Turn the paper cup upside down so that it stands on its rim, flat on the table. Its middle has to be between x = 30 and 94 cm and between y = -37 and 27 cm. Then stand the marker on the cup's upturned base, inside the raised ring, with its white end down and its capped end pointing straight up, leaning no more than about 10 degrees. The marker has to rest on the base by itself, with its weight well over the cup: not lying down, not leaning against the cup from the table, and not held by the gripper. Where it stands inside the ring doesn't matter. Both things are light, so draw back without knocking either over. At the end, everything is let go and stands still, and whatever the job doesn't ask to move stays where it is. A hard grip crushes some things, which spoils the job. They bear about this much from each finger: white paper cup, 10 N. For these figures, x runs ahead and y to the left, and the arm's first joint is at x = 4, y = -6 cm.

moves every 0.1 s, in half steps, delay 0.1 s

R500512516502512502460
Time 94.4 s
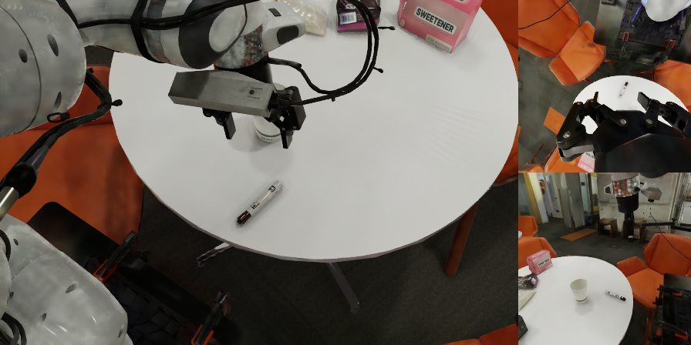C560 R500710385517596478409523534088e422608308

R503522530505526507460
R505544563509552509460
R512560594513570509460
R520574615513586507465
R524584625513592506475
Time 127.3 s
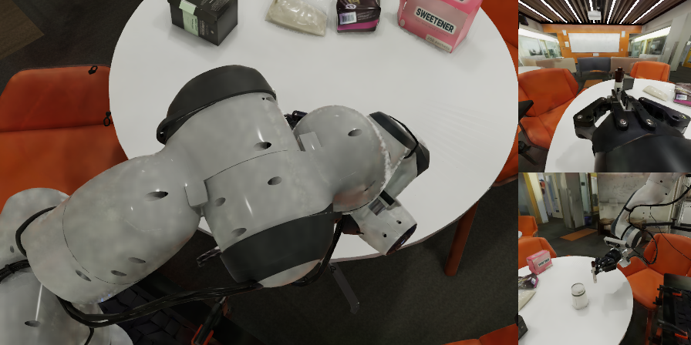C560 R503749429440512579580501560017e496639331

R506498505
R504498502
R500496500
R498496500
R498496498
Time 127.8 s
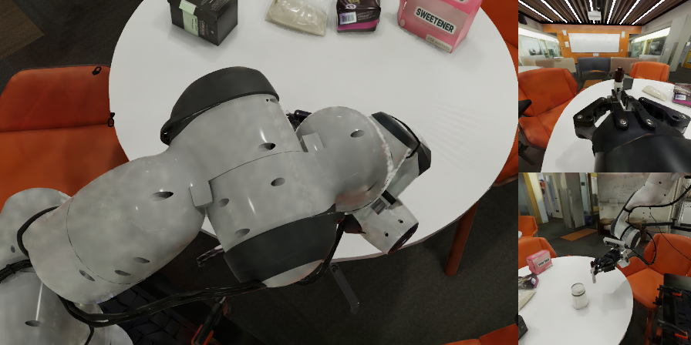C560 R503749430440511579580500560017e497640332

R498496498
R498496498
R498496498
hold
R498498498500500500540
R500498498500500500540
R500498498500500500540
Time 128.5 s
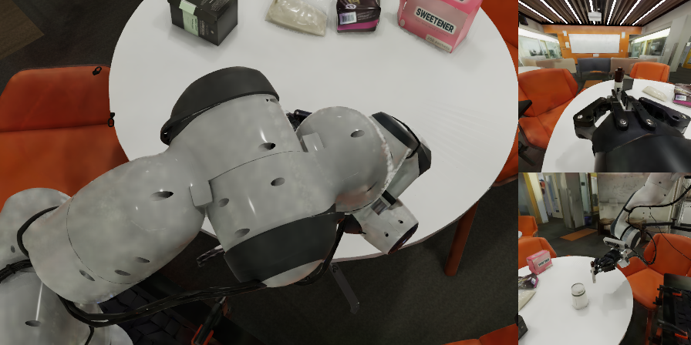C560 R503749430440511579580501560022e497640332

R500498498500500500540
R500500498500500500540
R500500500500500500540
R500500500500500500534
R500500500500500500525
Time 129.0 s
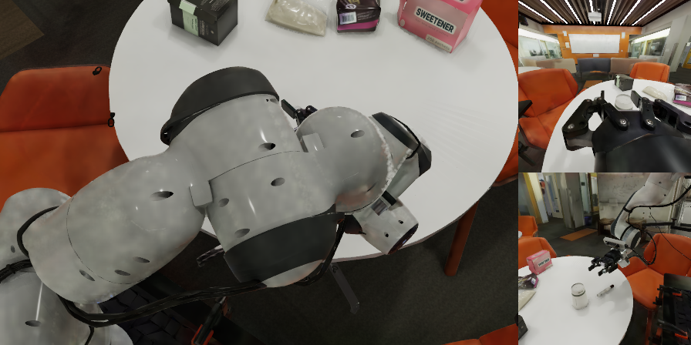C560 R503749430440511579580501560068e497640332

R500500500500500500515
R500500500500500500506
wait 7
R512496483
R524494466
R545486437
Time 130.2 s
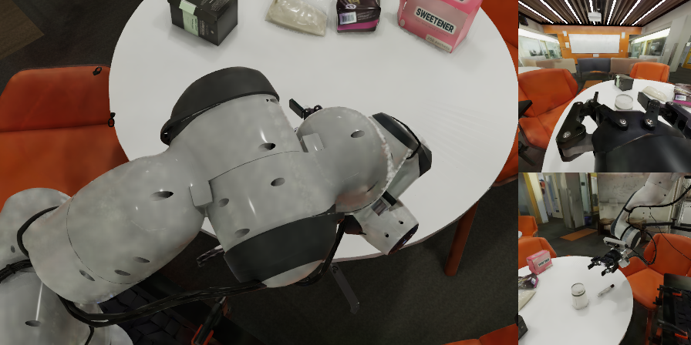C560 R504749430440511579580501560088e497640331

R562480414
R567474405
R565470405
R546474427
R530480447
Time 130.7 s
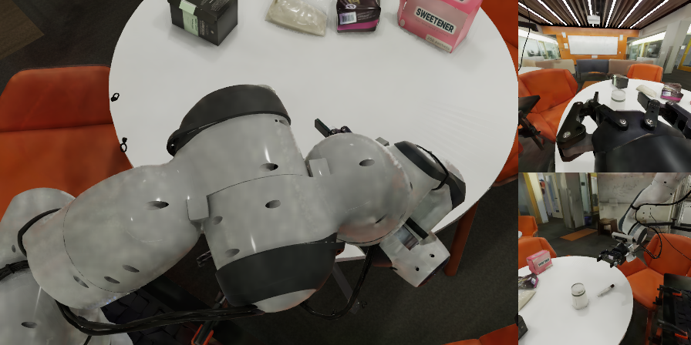C560 R516745415442509581581499559088e497640325

R511488471496496500500
R500494486494494499500
R495498491494494501500
R493498493494494501500
R495498493496496502500
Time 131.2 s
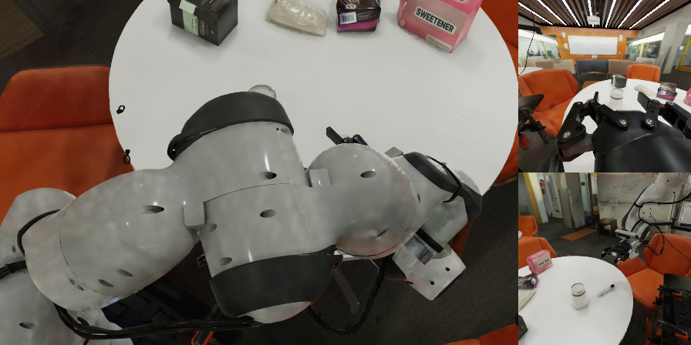C560 R519744411442509581581499559088e497640323

R495500493496496500500
R496498496
R498498496
hold
hold
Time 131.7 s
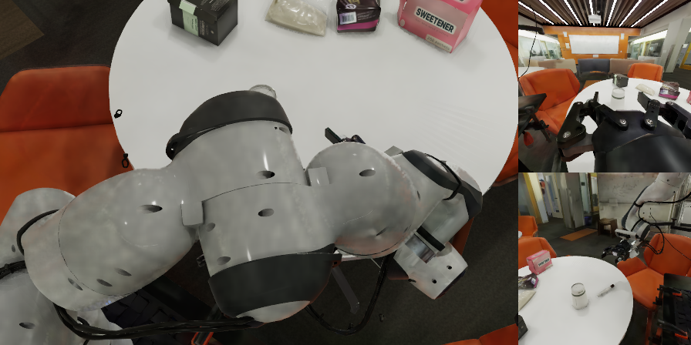C560 R518744410440510580580500560088e497639323

hold
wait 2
R496516500490502495492
R494530497481502488492
R493558493463506474493
R489578489448508462500
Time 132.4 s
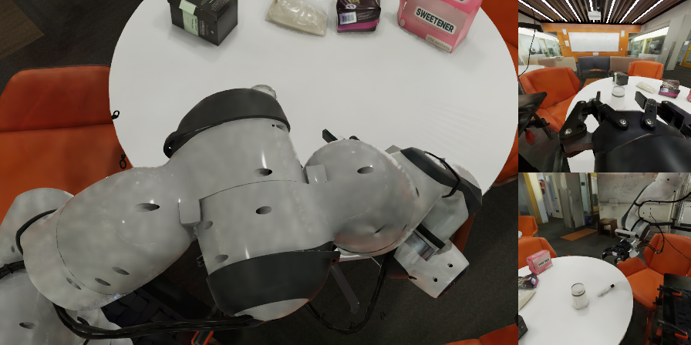C560 R519746410441515579580501560080e495638324

R484590482437508455500
R480590478431508452500
R479590474427508450500
R479590470427508452500
R479582468432508456500
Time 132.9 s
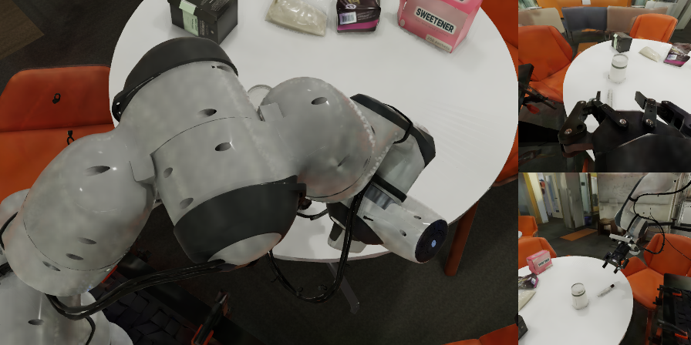C560 R518763409455558567583501555079e486628333

R481574468440508461500
R487558468455506471500
R491544471466506478500
R497528473479504488500
R501516476487502493500
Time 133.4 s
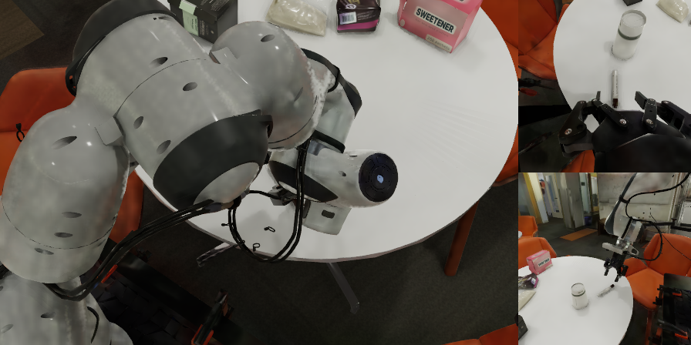C560 R516775407472584546585500552079e478624342

R502508480492502495500
R502506482494502495500
R500504486
R497504488
R495504491
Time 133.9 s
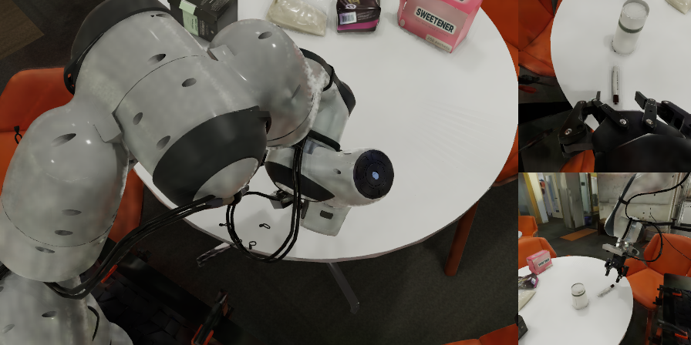C560 R516776405474586544586500551079e477624343

R494502495
R496500498
hold
hold
hold
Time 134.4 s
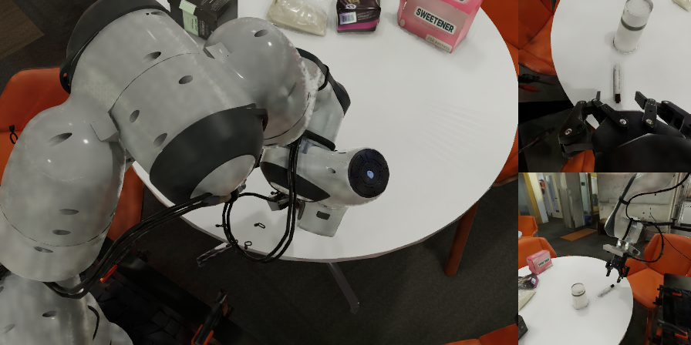C560 R516776404475587542586500551079e476624343

hold
hold
R498520516500500502467
R497536530500502502467
R493556544502504502469
R494572556502504500479
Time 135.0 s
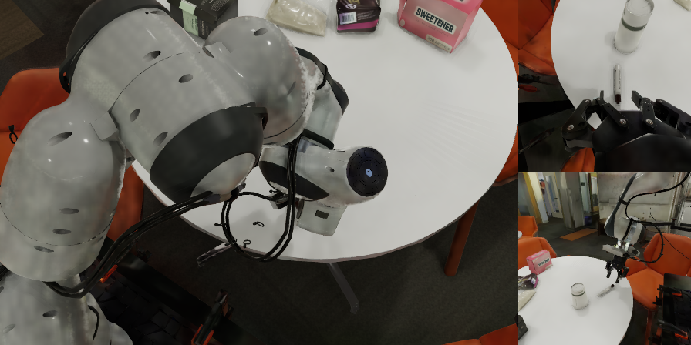C560 R515777405475587542586500551061e477624344

R496570554504504502490
R499564548
R504550537
R509540531506502501500
R509530527506502499500
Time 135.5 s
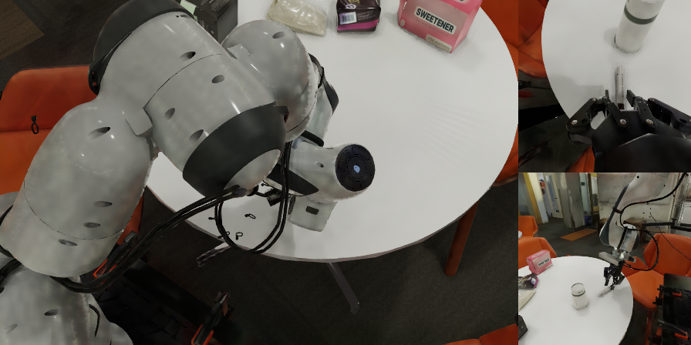C560 R512786410474588541587502550046e482630348

R507526525506502499500
R506522523506500499500
R506518521506500499500
R506516519506500499500
R506516519506500499500
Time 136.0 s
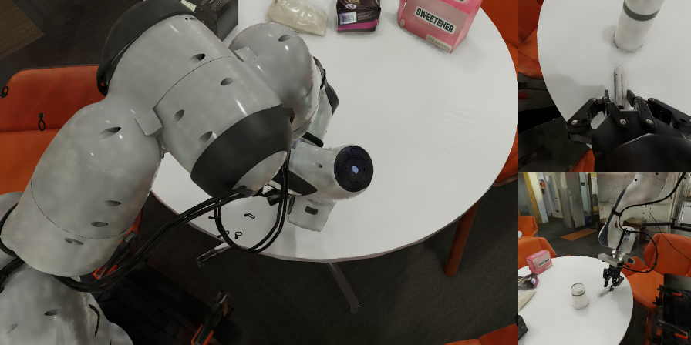C560 R512787411475588541587502549046e483632349

R506516519
R504516515
R505512511
R504506504
hold
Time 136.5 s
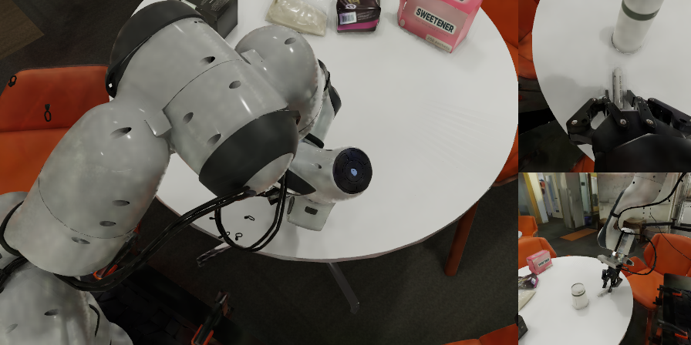C560 R513790413475587543587501549046e485634350

R502496500
R500494498
R500494498
R498496496
R498496496
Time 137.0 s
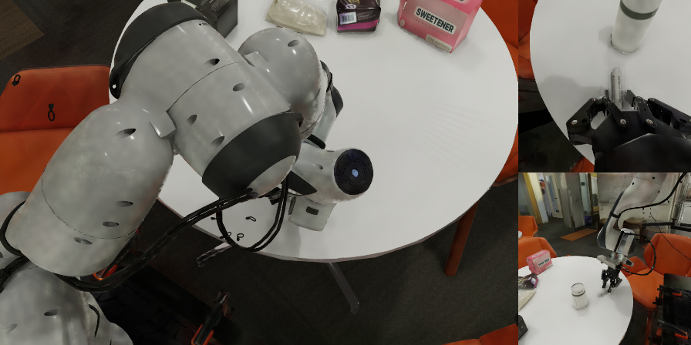C560 R513790414475587543587500549046e486634350

R498496498
R496496498
R496496498
R496496498
R496496498
R496496498
R496496498
R498496498
R498496498
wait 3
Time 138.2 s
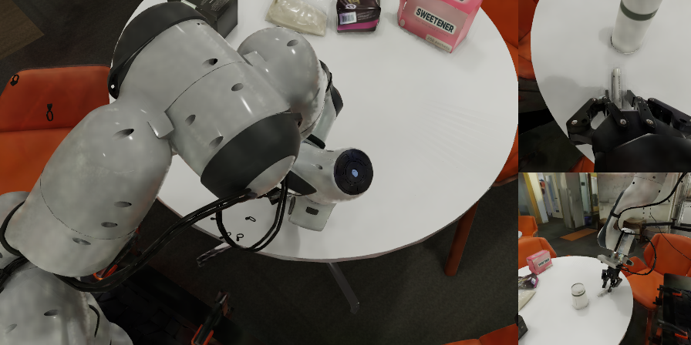C560 R513789413476587543587500549046e485634349

hold
hold
R500502500500500502460
R500502500500500502460
R500502500500500502460
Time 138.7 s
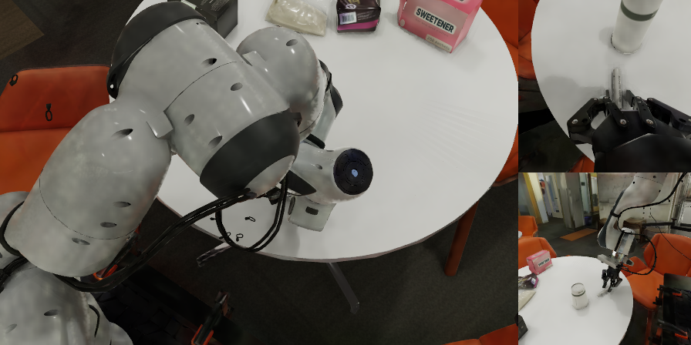C560 R513789413476587543587500549038e485634349

R500502500500500502467
R500502500500500502477
R500502500500500502483
R500502500500500502483
R500502500500500500483
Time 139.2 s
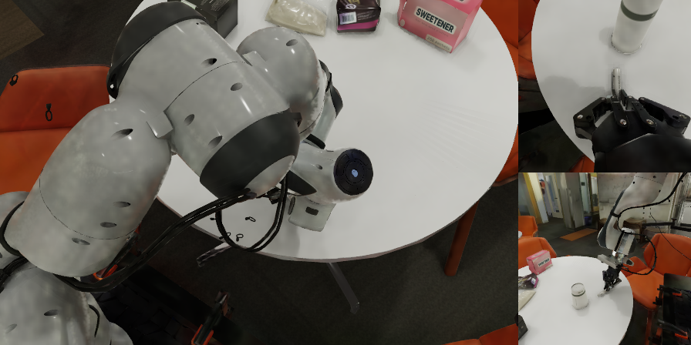C560 R513789413475587543587500549017e485634349

hold
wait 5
R500480502494496497490
R500458500490494495490
R500414502481486490490
R496376504476482483490
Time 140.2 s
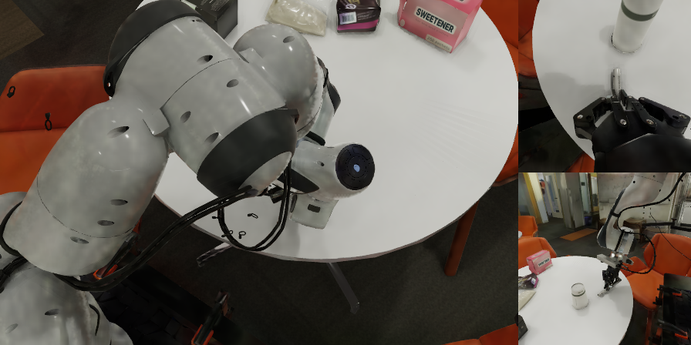C560 R514788413475588540586501551017e482632350

R484354514466474476490
R473348523461468470490
R466364532456464461490
R463386540454462457490
R465408546457460453490
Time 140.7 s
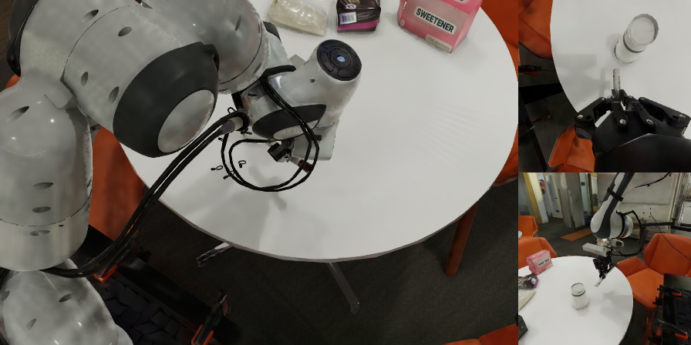C560 R513765419487598513573501568017e463620352

R470424551459460449490
R478432558462458447490
R483434565464458446490
R486438571468458442490
R488442575471456438490
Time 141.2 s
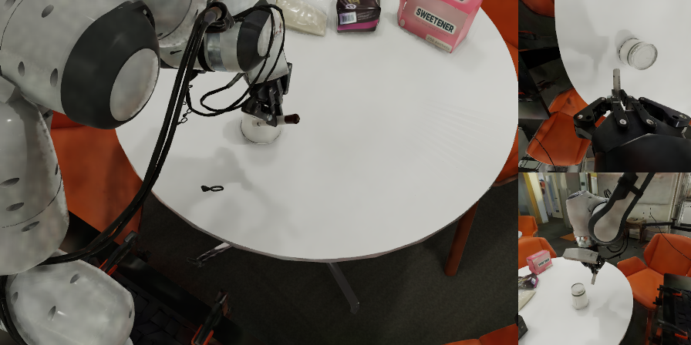C560 R507751428521597487551501586017e449615353

R488454575473454437490
R485466577475454435490
R485486579481454434490
R483500579483454434490
R484514573488458440490
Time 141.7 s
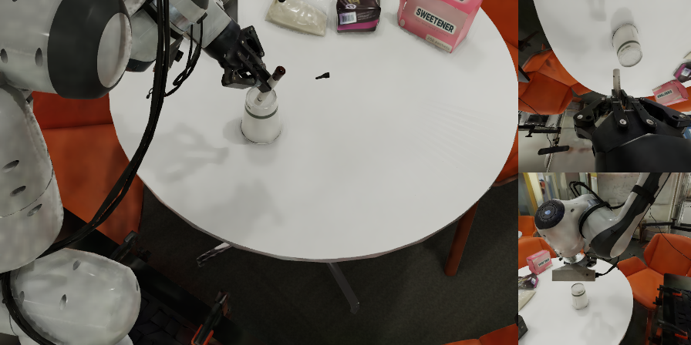C560 R504741440564575485523499597017e441617359

R485520567490464447490
R488520553494472461490
R491518543495480471490
R496514532496488483490
R498510522497492492490
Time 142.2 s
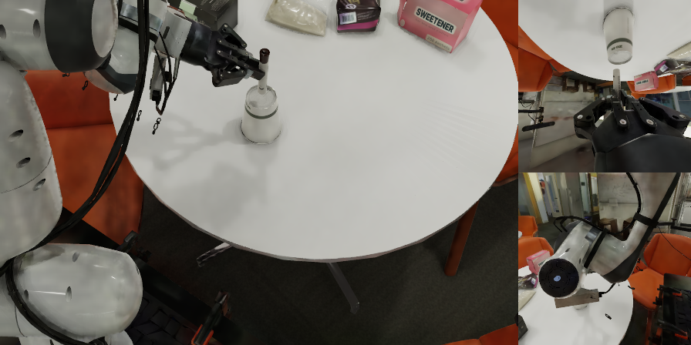C560 R502743448585552497504499600017e436621368

R498510516496494498490
R496510514
R493512511
R491512511
R491512511
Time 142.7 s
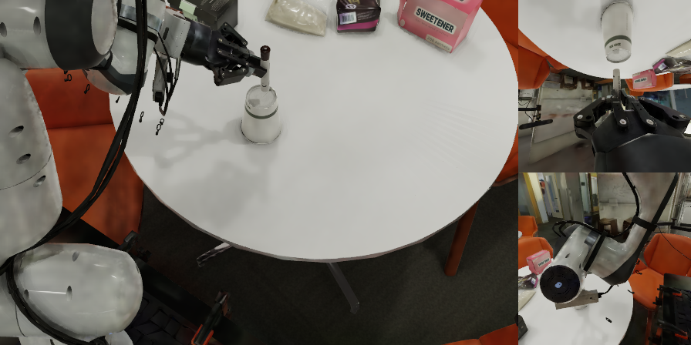C560 R502742449587549499502499600017e436622369

R493510509
R497508506
R500504502
hold
hold
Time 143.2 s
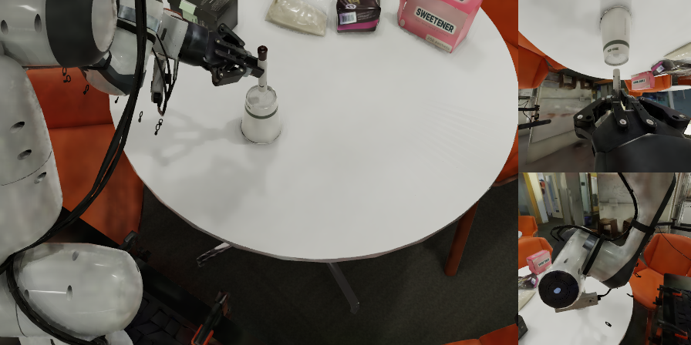C560 R501744450587549499501500600017e435623370

hold
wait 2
R500508498
R500518498
R500528498
R500536498
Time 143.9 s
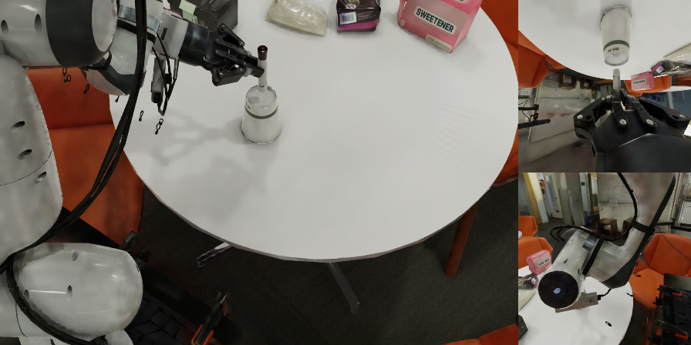C560 R501744450587549499500501600017e435624371

R500536500
R502530502
R504524504506502501490
R503520506506502501490
R504514504506502501490
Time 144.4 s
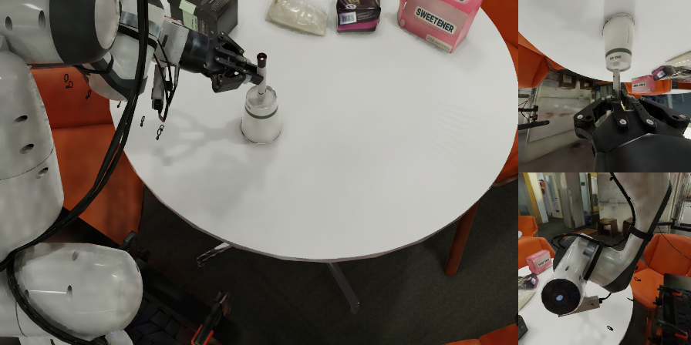C560 R501749450587550499500503600017e435625373

R502512504506502501490
R502510504506502501490
R502508504506502501490
R502508502506502501490
R502508502506502501490
R502508502
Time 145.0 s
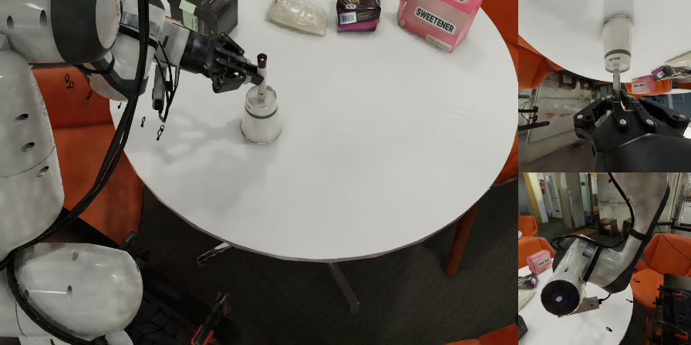C560 R501750450587550499500502600017e436626374

R502506502
hold
hold
hold
hold
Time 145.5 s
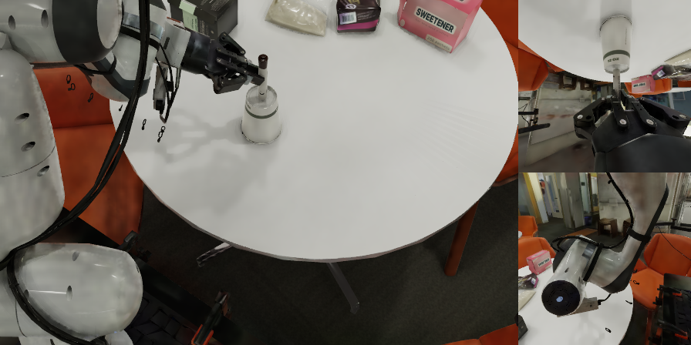C560 R502750450587550499501500600017e436626374

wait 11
R498502498500500500540
R498502498500500500540
R498502498500500500540
R500496498500500498540
R502490502502500498540
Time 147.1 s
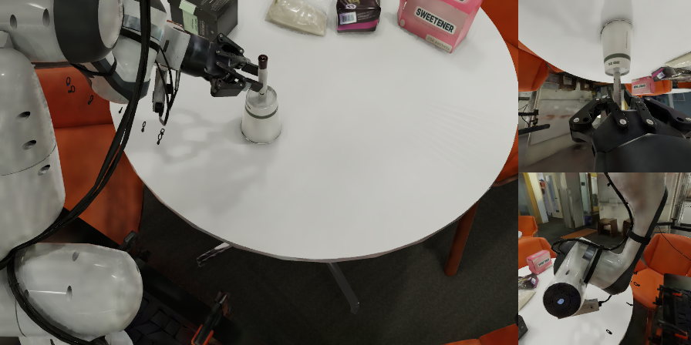C560 R501752450586550499501501600040e436627375

R504486502502500498540
R502486502500500498534
R502488498500500500525
R502490496500500500515
R500492496500500500506
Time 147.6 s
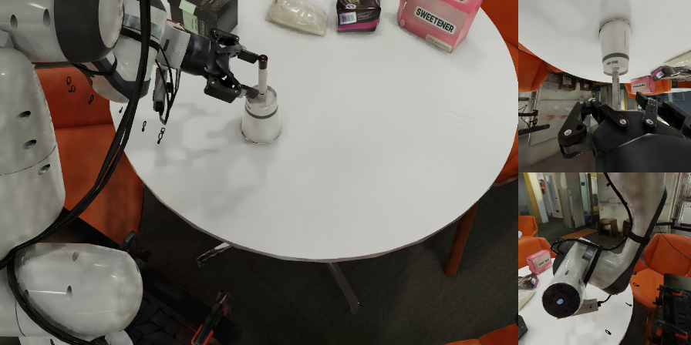C560 R501752451586550499501500600085e436627375

R500492496
R501494494
R501496494
R499498494
R499498494
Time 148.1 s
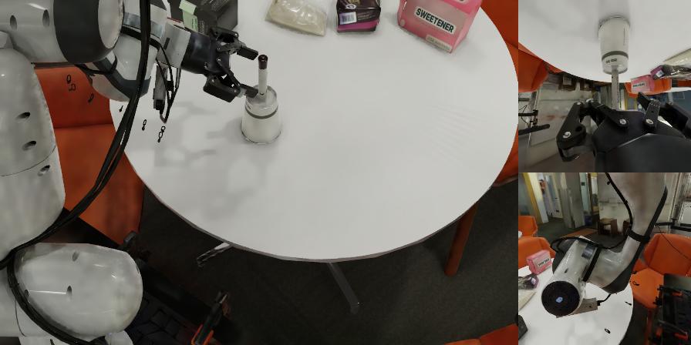C560 R501751451586550500501499600088e436627374

R499500494
hold
R480488498
R462476500
R431456502
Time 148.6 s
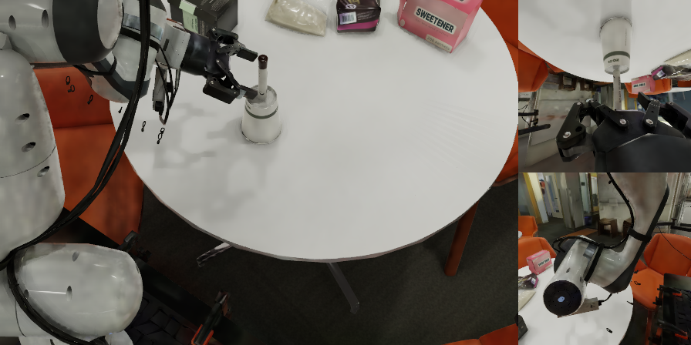C560 R501750450586550500501499600088e435626373

R405438500
R396430495
R396428491
R419444487
R441460485496504502500
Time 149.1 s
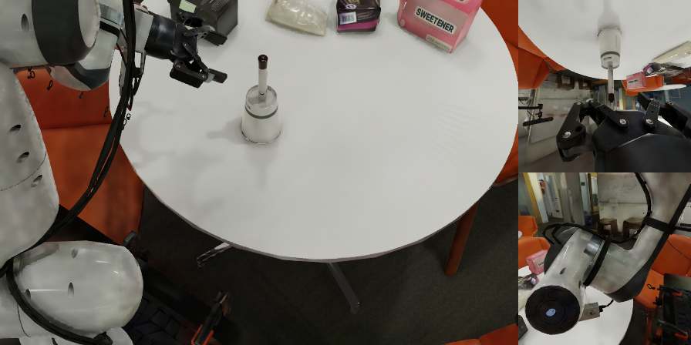C560 R485739452587549502499498600088e431621367

R467480486496506502500
R483494488496506502500
R491502489496506502500
R491506491496506502500
R491506491496506502500
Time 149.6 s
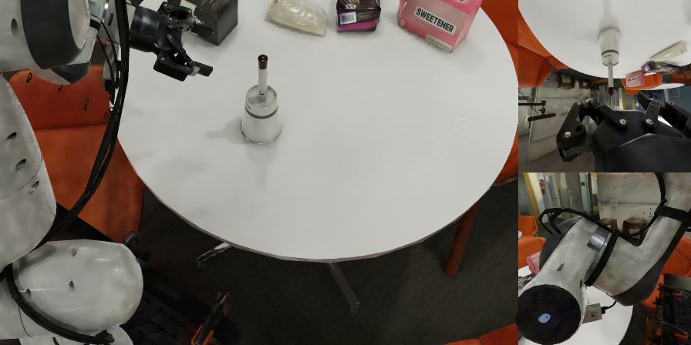C560 R481735451587549502499498600088e430619364

R491506493496504502500
R490504497
R492502501
R496502502
R500500504
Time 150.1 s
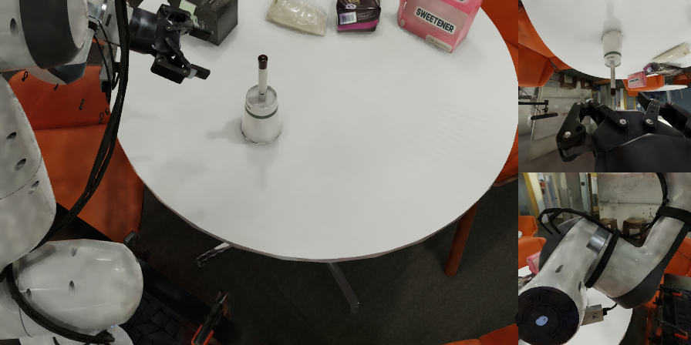C560 R480735450587550500500500600088e429619364

R501500506
R501500506
R502502504
R502502504
R502504502
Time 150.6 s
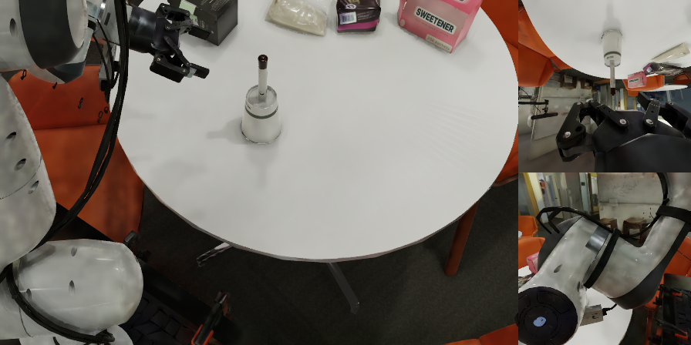C560 R480735450587550500500500600088e429619364

R502504502
R502504502
hold
hold
hold
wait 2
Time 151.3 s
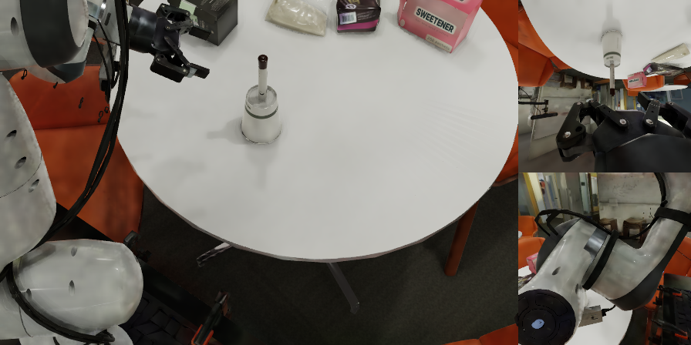C560 R480735451587550499500501600088e429619365

hold
hold
hold
hold
hold
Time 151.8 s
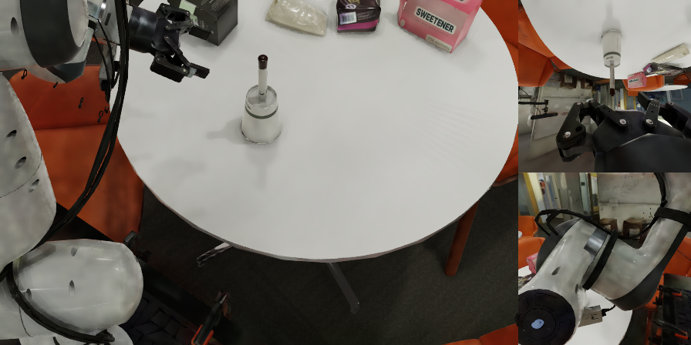C560 R480735451587550499500501600088e429619365

hold
hold
hold
hold
hold
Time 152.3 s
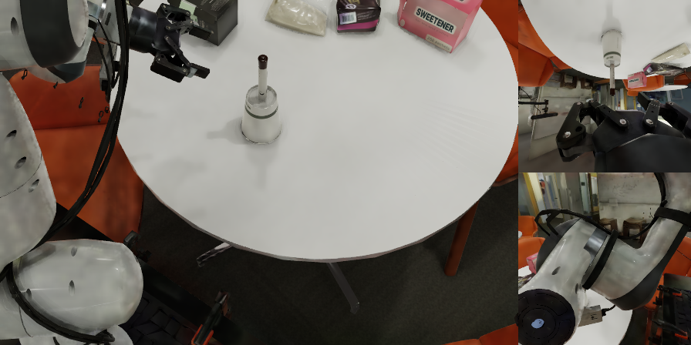C560 R480735451587550499501501600088e429619365

done
